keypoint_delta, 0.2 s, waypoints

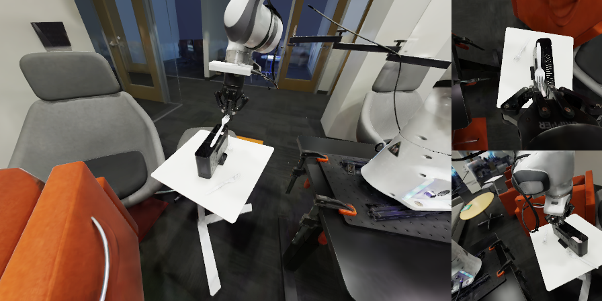R 17 267 562, -13 95 -29, -93 -2 38, 21. Camera 468, 2 61 79, 100 -3 0

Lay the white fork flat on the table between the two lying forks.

R542521500468495497508495483
